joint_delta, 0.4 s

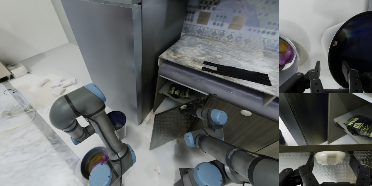R joints -76 -76 -151 6 96 -6, 441 -275 650, 71 28 -65, 37 -93 0, 72. L joints -50 -122 -134 -11 77 -16, 454 412 353, 18 -13 -97, 80 -55 22, 46. Camera -128 63 1410, 70 1 -72, -1 -100 -2

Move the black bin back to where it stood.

R614421557513298672499 L493458505539500493501
